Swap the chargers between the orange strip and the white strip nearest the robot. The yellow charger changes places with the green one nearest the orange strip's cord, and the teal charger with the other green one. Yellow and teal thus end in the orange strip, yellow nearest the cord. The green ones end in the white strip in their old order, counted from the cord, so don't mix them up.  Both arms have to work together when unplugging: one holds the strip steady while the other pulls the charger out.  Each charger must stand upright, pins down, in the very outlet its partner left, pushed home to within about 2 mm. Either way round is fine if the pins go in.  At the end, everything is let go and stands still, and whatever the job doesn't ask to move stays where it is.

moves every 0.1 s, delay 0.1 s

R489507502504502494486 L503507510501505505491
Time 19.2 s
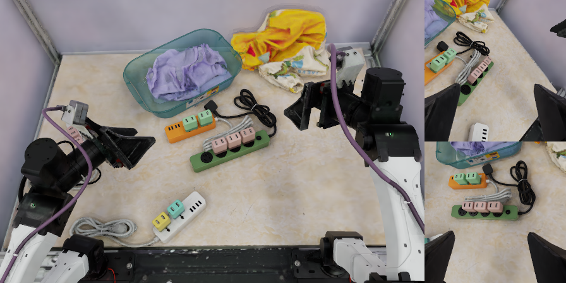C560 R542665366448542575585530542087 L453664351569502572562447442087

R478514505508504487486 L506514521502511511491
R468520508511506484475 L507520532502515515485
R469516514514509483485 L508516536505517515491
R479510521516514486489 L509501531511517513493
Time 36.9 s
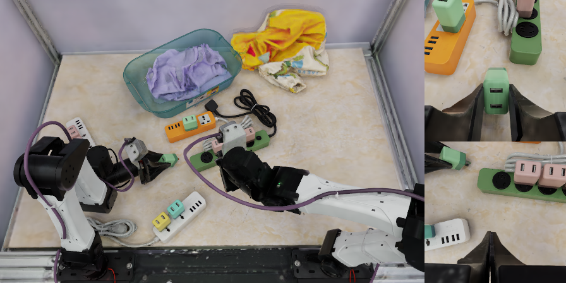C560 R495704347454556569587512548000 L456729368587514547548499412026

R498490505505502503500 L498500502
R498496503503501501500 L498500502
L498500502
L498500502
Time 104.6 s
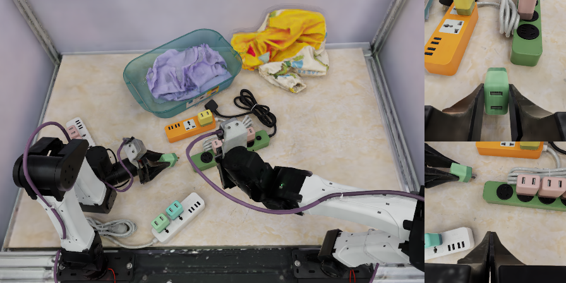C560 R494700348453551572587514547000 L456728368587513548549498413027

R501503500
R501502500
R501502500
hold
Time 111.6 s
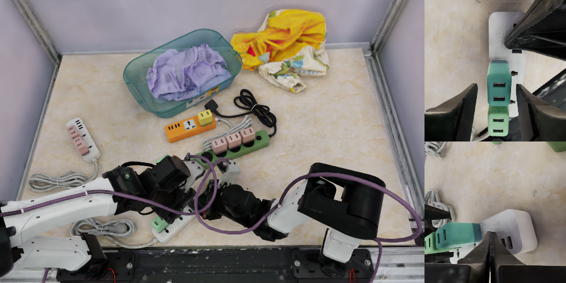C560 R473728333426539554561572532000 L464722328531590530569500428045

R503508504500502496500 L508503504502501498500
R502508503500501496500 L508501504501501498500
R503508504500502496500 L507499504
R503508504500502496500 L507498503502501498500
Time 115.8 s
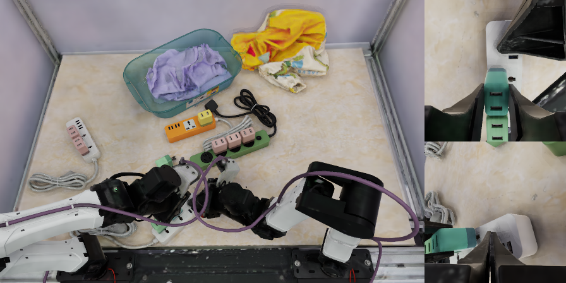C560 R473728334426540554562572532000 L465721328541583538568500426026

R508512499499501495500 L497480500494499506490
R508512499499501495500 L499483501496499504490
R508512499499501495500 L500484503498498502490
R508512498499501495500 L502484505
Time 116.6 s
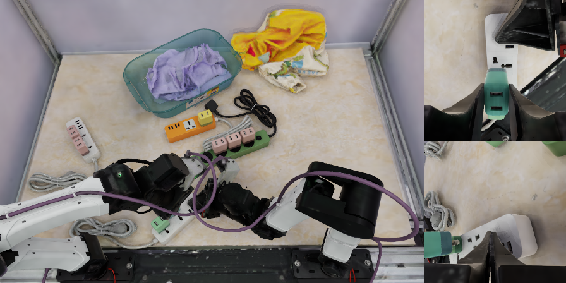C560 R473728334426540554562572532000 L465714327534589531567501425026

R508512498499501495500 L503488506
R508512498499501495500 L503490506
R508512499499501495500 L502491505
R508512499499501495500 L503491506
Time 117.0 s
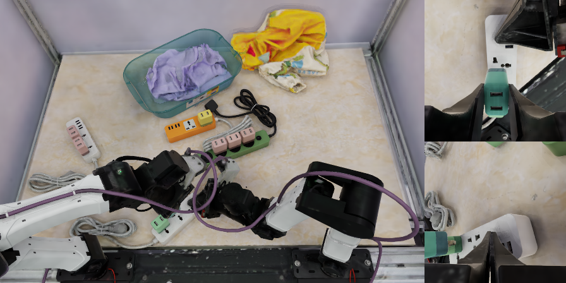C560 R473728334426540554562572532000 L465713327533589530567500426026

R508512498499501495500 L503490506501498498490
R508512498499501495500 L503490506501498498490
R508512498499501495500 L503491506
R508512498499501495500 L502496503
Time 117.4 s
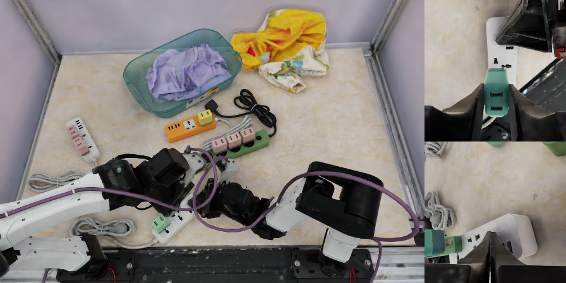C560 R473728334426540554562572532000 L466711328534589531568500426026

R508512498499501495500
R508512499499501495500
R508512499499501495500
R508512498499501495500
R508512498499501495500
R508512499499501495500 L501488508500503500490
R508512498499501495500 L502475517500505500490
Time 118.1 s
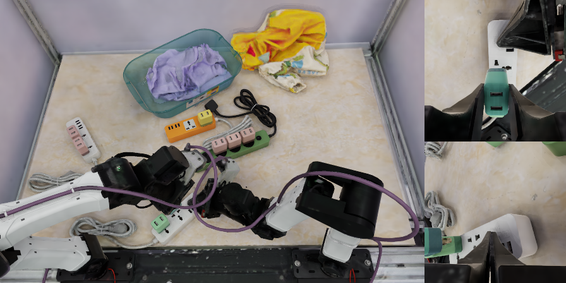C560 R473728334426540554562572532000 L466710329534589531568500427026

R508512499499501495500 L502475517500505500490
R508512498499501495500 L503480525501508500490
R508512498499501495500 L501492528499511502490
R508512499499501495500 L501496534498512502490
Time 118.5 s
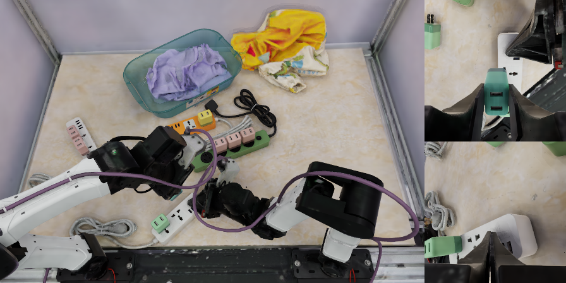C560 R473728334426540554562572532000 L467703336536588531567499426026

R508512498499501495500 L503496541499512501490
R508512498499501495500 L506494540500513500490
R508512498499501495500 L507494538501514499490
R505498499500500497500 L508495539501513499490
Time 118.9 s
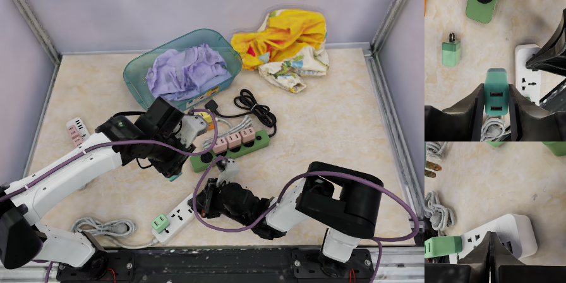C560 R473728334426540554562572532000 L467702350535589528563499422026

R502484499500500498500 L507497539501513499490
R500473500500500500500 L507497539500512499490
R500459500 L507499539500512499490
R497446500501500505500 L506499538500512499490
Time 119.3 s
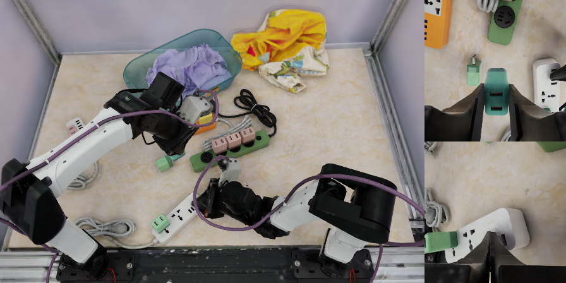C560 R476728334429546553567568531000 L469702364537589525557500418026

R494431502502500509500 L506500537500512499490
R485431504503500513500 L505500524499510499490
R484432510507499514500 L505501525499510499490
R488438513510498511500 L505502527499511499490
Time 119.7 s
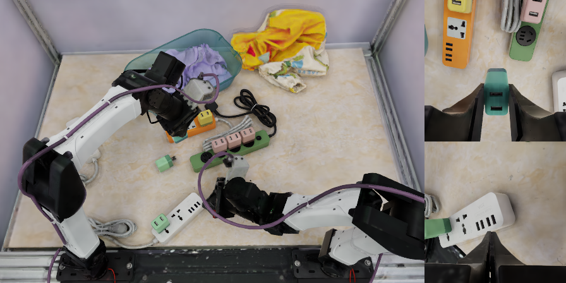C560 R483725332435555552574561528000 L470703377539589523551500414026

R492442515512497509500 L506501534499511499490
R497435517514495510500 L505506539499512499490
R500430519516494511500 L504509537498514500490
R502431519516494512500 L505510533498515500490
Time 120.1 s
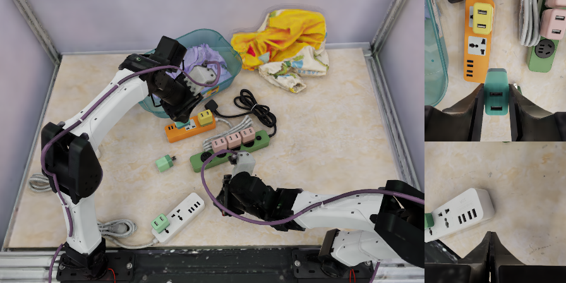C560 R491725333441562552580551530000 L472703388540589521546500411026

R504432518516493511500 L506514521499512499490
R506435518516492510500 L507517509500509498490
R505438517515492510500 L507517500500506497490
R504437518516491510500 L508517499500504497490
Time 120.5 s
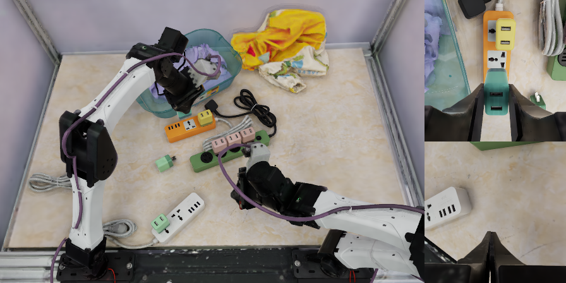C560 R504720337446564555584540536000 L473708398541590517537501407026

R500437517517491510500 L509517500500503497490
R496437518517491511500 L509515499500503497490
R492438518517491512500 L509514499500503498490
R484440517516492515500 L508513498499503498490
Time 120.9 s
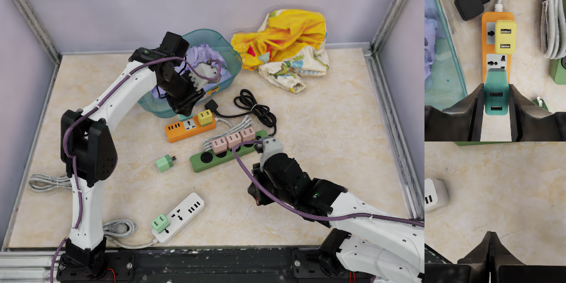C560 R514718338450567555586531540000 L473712398541589517537501407026

R481440518517493515500 L508512497499503498490
R479440518518493515500 L508512495499503498490
R479438521519494516500 L508513494498503498490
R478437523519495516500 L508512494498503499490
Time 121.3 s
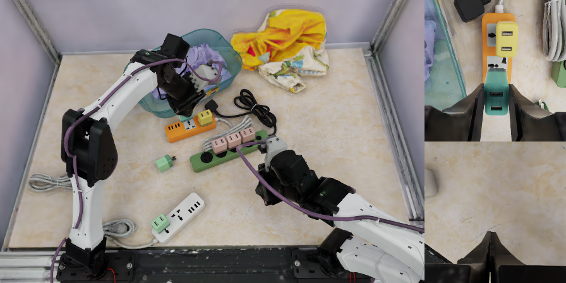C560 R519718337452570553586526544000 L473713399541589517537501407026

R478437523519495517500 L508509495498503498490
R477437523519495517500 L509510494498503498490
R478438523520495517500 L509510494498503499490
R475438523519495518500 L509510494498503498490
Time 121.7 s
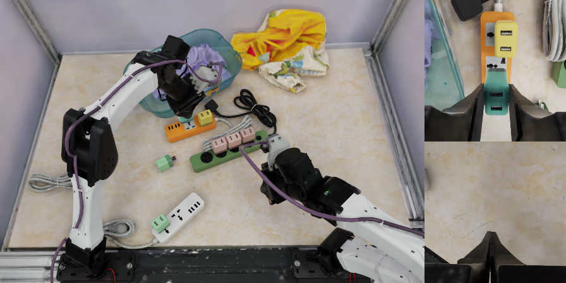C560 R522717338454571554586521547000 L473715399541590516537500407026

R472439522518496519500 L509509494498503498490
R470440522518497520500 L508509494498503498490
R469440522517497520500 L508508494498503498490
R469440522517497520500 L508508494498503498490
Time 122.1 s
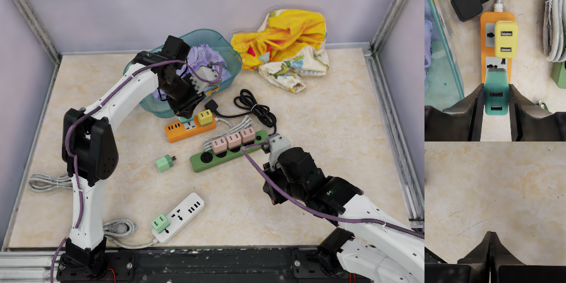C560 R523717338454571554585518549000 L473715399541590516537500407026

R468440522517498521500 L508507494499503499490
R470443522517498520500 L506505496
R474453519514499517500 L504502498
R479465517511500514500
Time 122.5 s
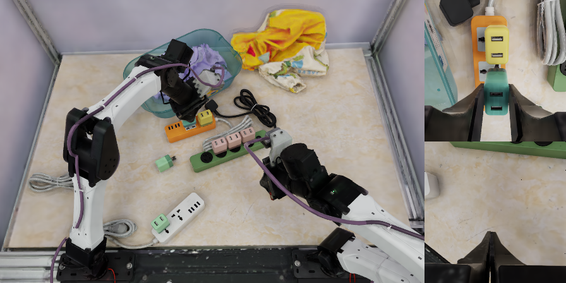C560 R520710340449564557583521551000 L475717397542590514535498406026

R483475514509500511500 L499498502
R487482512507500508500 L498499501
R490486510506500506500 L498499501
R493490508505500505500 L498499501
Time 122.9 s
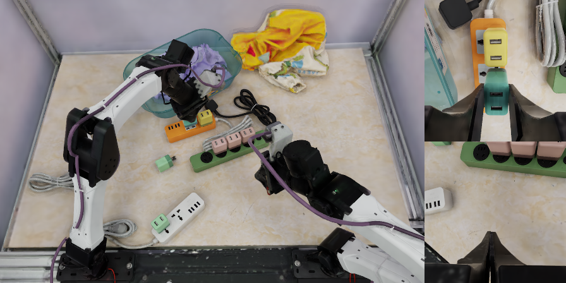C560 R517704342444557560581525553000 L476717397543589514534498406026

R495492506505500504500 L498499500
R497495504503500502500 L498499500
L498499500
R501504500 L498499500
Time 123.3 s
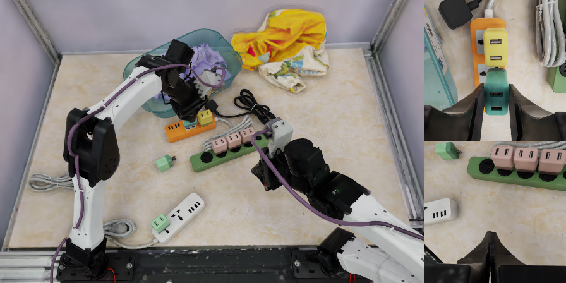C560 R515701344442552563580526554000 L476717397543589514534498406026

R502504499 L498499500
R502503499 L498499500
R502504499 L498499500
R502504499
R502504499
R502504499
R502504499
R502504499
R502504498 L499501500
R502504499 L499504500
R502504499 L499504500
R501504499 L500504502
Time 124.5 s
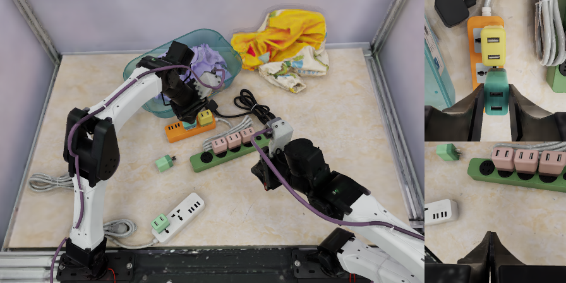C560 R515701345441551563580526554000 L475719396542590512534497406026

R501504499 L501503504
R501503499 L502504504
R501502499 L503505504
R501502499 L502505504
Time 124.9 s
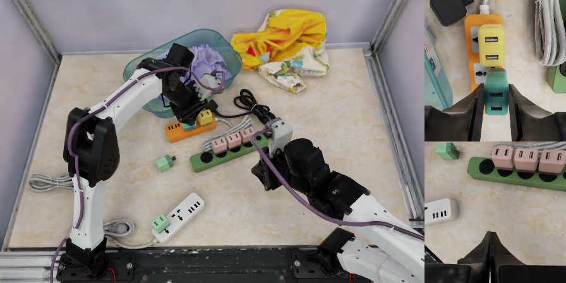C560 R515701344441552563580526554000 L475720396542590512534497406026

L502505505
L501505505
L502505504
L501505503
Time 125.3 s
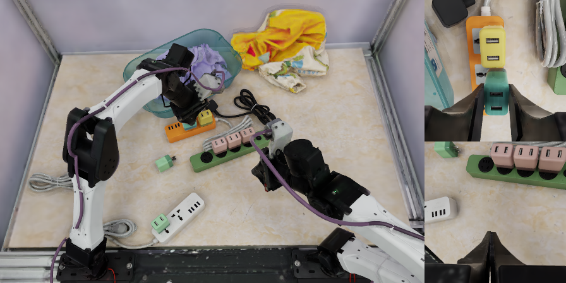C560 R516702344442552562580526554000 L475720396542590513534498406026

L501505503
L500505502
L500505502
L500503501
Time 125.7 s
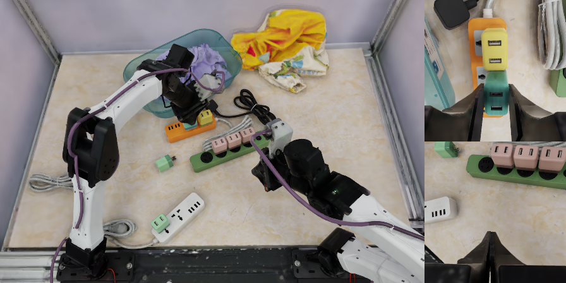C560 R516702344442552562580526554000 L476721397543589514534499406026

hold
hold
L497514495496500503490
L493527490493500505490
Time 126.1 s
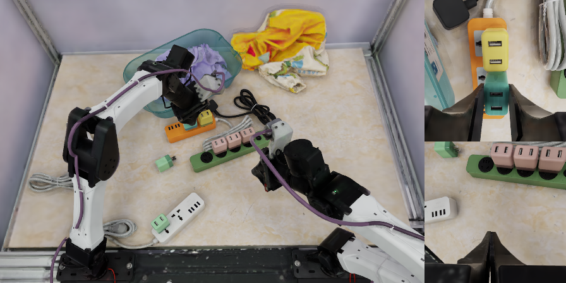C560 R516702344442552562580526554000 L476721397543589514534499406026

L492530489492500506490
L487538483488499508490
L483549476484499511490
L481554473482499513490
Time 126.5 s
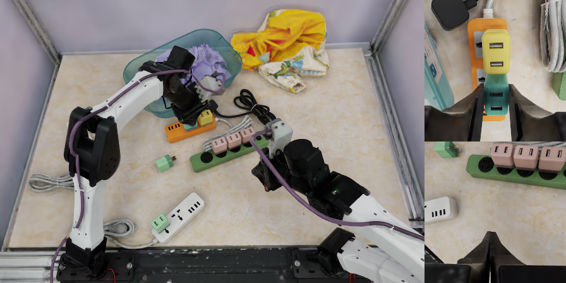C560 R516702344442552562580526554000 L476723397542590514534498406026

L479557469480499514490
L479553469481499513490
L480552471482499513490
L486538479487499509490
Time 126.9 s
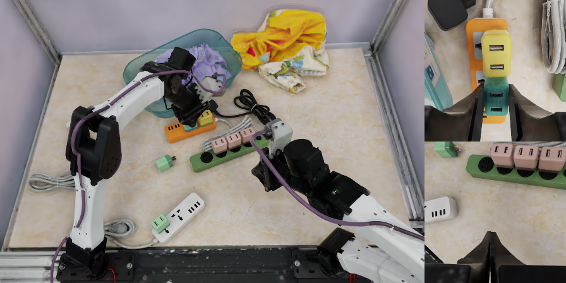C560 R516702344442552562580526554000 L476724397542590513534498406026

L491525487492500505490
L495510494498500501490
L500497500502500498490
L500497499
L500498499
L500498499
L500498499
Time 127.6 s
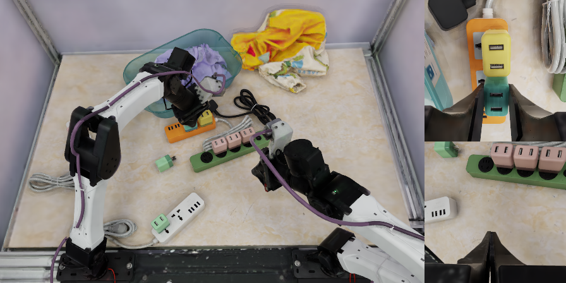C560 R516702344442552562580526554000 L476724397542590513534498406026

L500498499
L500498499
L501498499
L501498499
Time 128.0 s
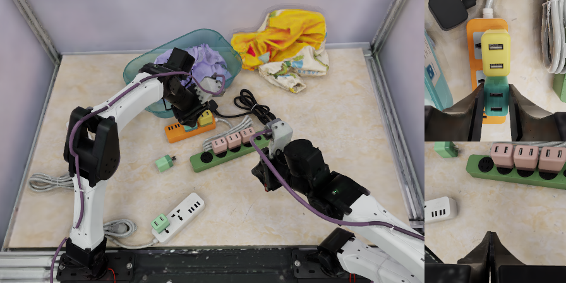C560 R516702344442552562580526554000 L476724397543589514534499406026

L501498499
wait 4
L500499499500500500514
L500499499500500500512
L500499499500500500512
L501497500
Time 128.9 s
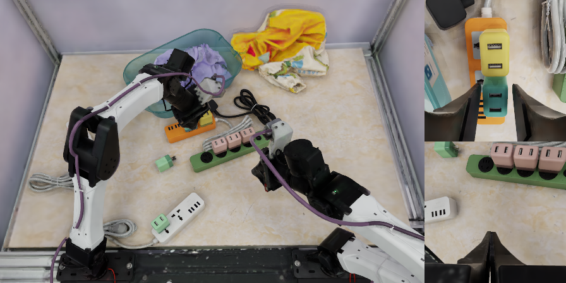C560 R516702344442552562580526554000 L475725396543589514534498406037

L501495501
L501495502
L500476502
L500457502
L500444501502500497500
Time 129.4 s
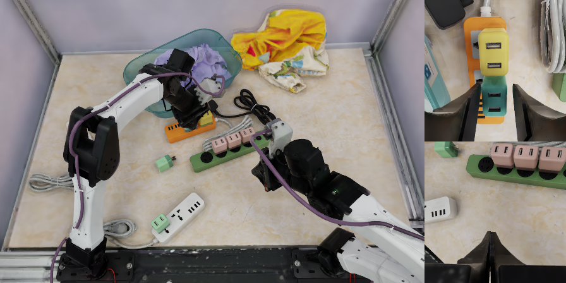C560 R516702344442552562580526554000 L475723396543589514534498406038

L499443497502499495500
L496463486502499489500
L494477481503498484500
L496487477506497478500
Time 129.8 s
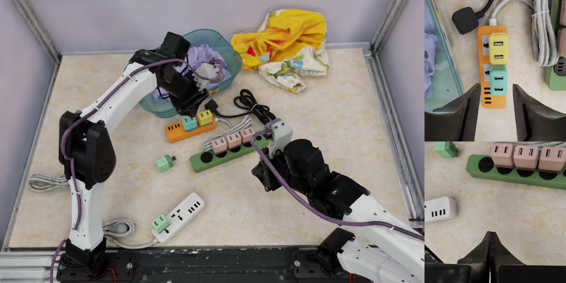C560 R516702344442552562580526554000 L477709398547586517533501406038

L502489481509496474500
L509489483513496472500
L513488483515496470500
L510490480516495470506
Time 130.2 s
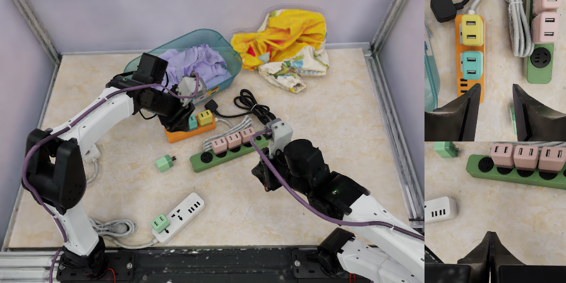C560 R516702344442552562580526554000 L472710385563574522536497407038

L507491479516495469506
L497492482516494470506
L489493486516494472500
L488491493515495476500
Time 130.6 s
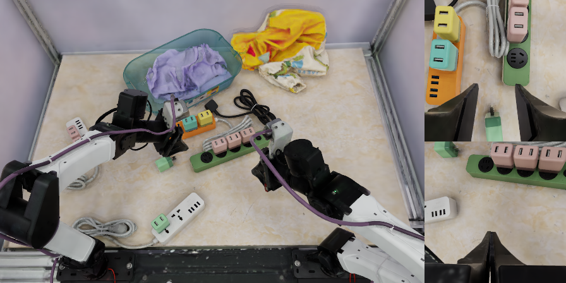C560 R516702344442552562580526554000 L470713373578554532541496409044

L483491498514496480500
L480492500513497482500
L476497499511497485500
L478499497509498487500
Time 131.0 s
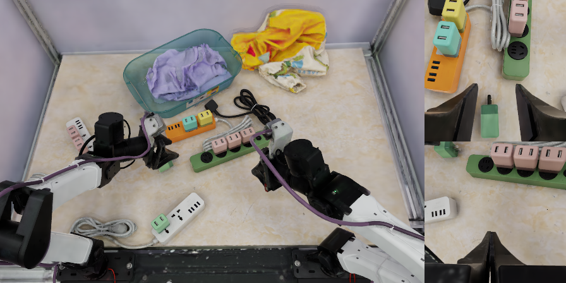C560 R516702344442552562580526554000 L462715369583537542546497411045

L489495499508500491500
L494496500507500493500
L496500500505500495500
L494507499503499496500
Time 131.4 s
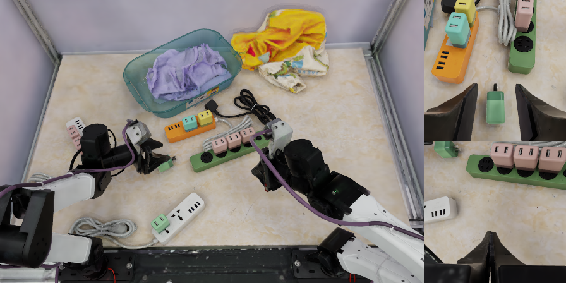C560 R516702344442552562580526554000 L457716368585527545548499412045

L493510499501498497500
L494512500500498497500
L495511500499499497500
L495511500499499498500
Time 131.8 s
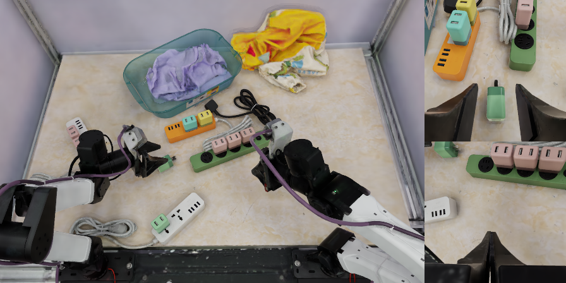C560 R516702344442552562580526554000 L455717367585524547548500412045

L495511500499499498500
L496511499
L497510499
L498507499
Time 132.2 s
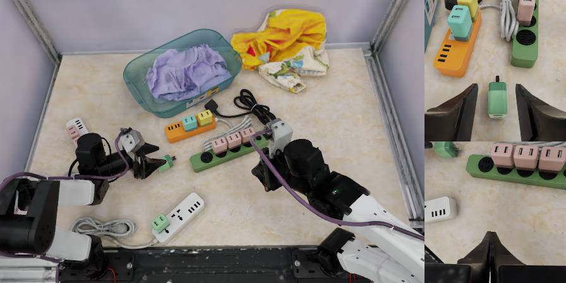C560 R516702344442552562580526554000 L454719367585522547549500413045

L499505500
L499506500498498499500
L499506500497498499500
L499507500497498499500
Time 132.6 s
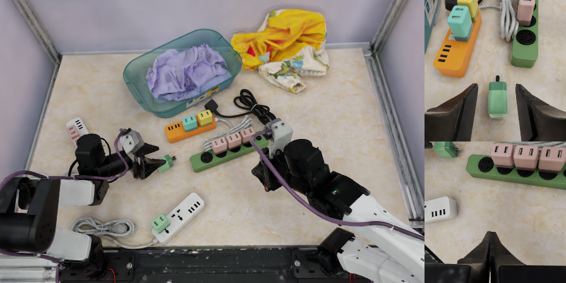C560 R516702344442552562580526554000 L454719367585521547548501412045

L499506501497498499500
L499505501
L498502501
L498500501
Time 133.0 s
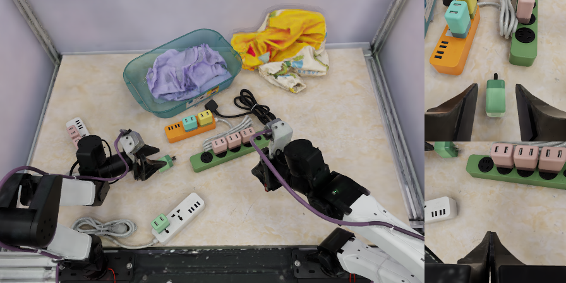C560 R516702344442552562580526554000 L454721367585522547549498413045

L498500502
hold
hold
hold
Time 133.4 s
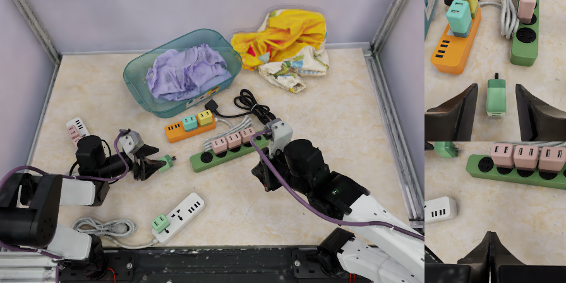C560 R516702344442552562580526554000 L453721367585522548550498413045

hold
hold
L501507503504501500500
L502513507508501500500
L502524504506501500500
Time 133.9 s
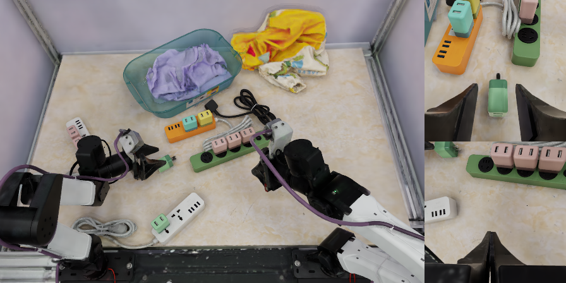C560 R516702344442552562580526554000 L453722367585521549550498413045

L502527502504501500500
L502516501504501500500
L502509502504501500500
L502502502504501500489
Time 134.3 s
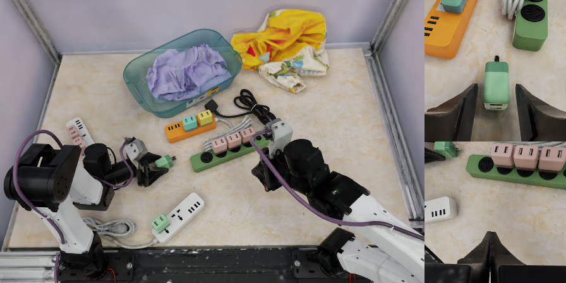C560 R516702344442552562580526554000 L453733367585523548550496414045

L501501501503501500489
L501501500502501500460
L501500499501501500465
L502501499501501501474
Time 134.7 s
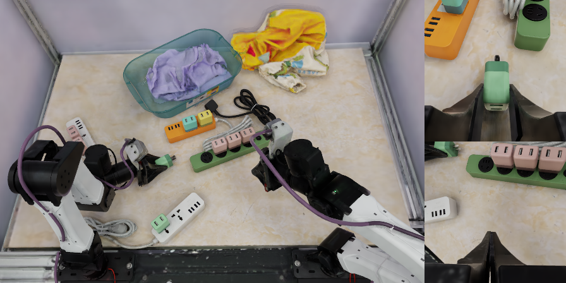C560 R516702344442552562580526554000 L453733367585522548550497413026

L502500499501501501474
L502500499501501501474
L501499499500501501490
L500496500499501502490
L500483499496500508490
L500470499492501514490
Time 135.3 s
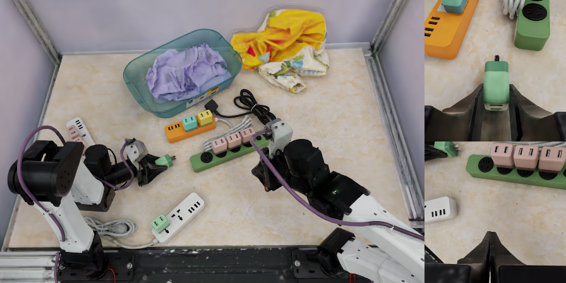C560 R516702344442552562580526554000 L453733367585523548550497414026

L501472501494501513490
L502488498493502509490
L500518489487501507490
L500526487486501505490
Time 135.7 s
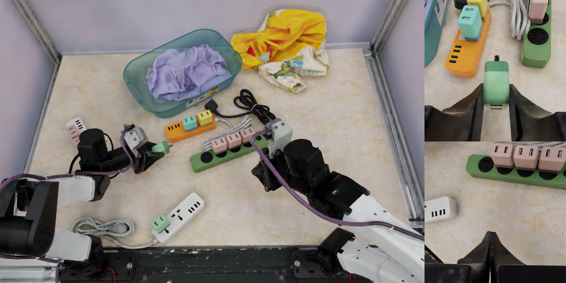C560 R516702344442552562580526554000 L453721370582528550551504414026

L502514492492501503490
L503505496497502502490
L504502498
L504500499
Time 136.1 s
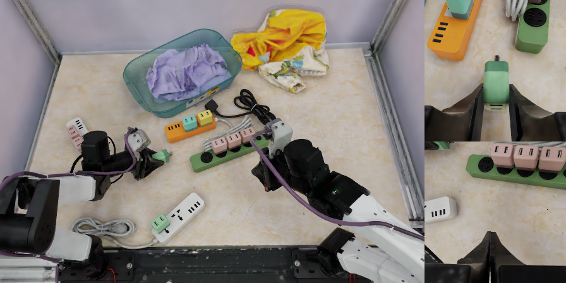C560 R516702344442552562580526554000 L452726367581535547551498414026

L503498501
L502497502
L501496504
L500497503
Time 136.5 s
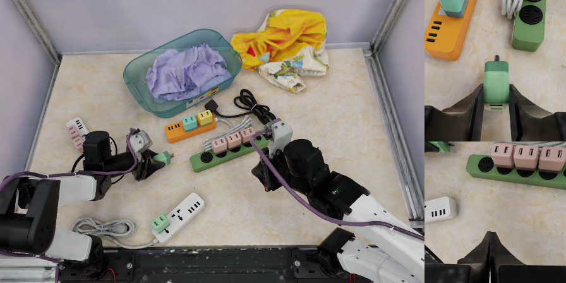C560 R516702344442552562580526554000 L453726366581536546550498413026

L500498502
hold
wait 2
L501497498496499506490
L501495496492499513490
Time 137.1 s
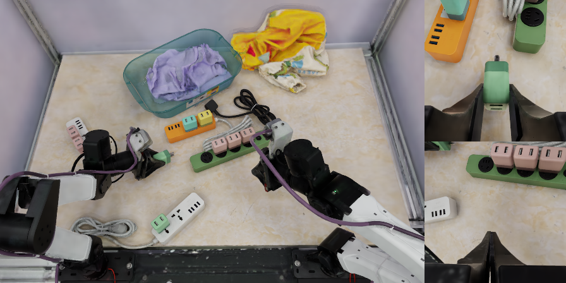C560 R516702344442552562580526554000 L453726367581536546550498413026

L502492493488498520490
L499491489486497523490
L495499482483495526490
L491507476479493527490
